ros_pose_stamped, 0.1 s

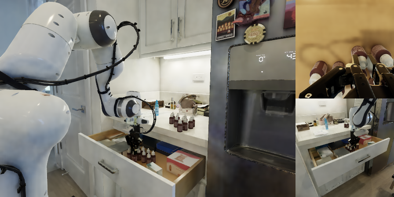R 581 14 -131, 0 0 -100, 39 92 0, 19. Camera -183 -369 278, 93 36 -12, 36 -93 0
pose: {position: {x: 0.5811, y: 0.0136, z: -0.1308}, orientation: {x: -0.197, y: -0.980, z: -0.002, w: 0.002}}
gripper: {position: 0.0190}

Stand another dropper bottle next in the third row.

pose: {position: {x: 0.5811, y: 0.0137, z: -0.1307}, orientation: {x: -0.197, y: -0.980, z: -0.002, w: 0.002}}
gripper: {position: 0.0033}
